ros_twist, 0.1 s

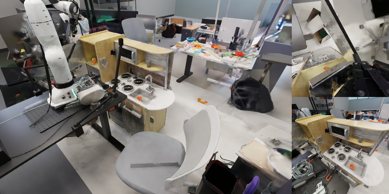R 345 449 498, -17 28 -94, 20 95 25, 0. Camera -317 -1081 903, 60 54 -60, 67 -74 1

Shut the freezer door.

twist: {linear: {x: -0.062, y: 0.068, z: -0.023}, angular: {x: -0.26, y: -0.13, z: 0.15}}
gripper: {position: 0.000}
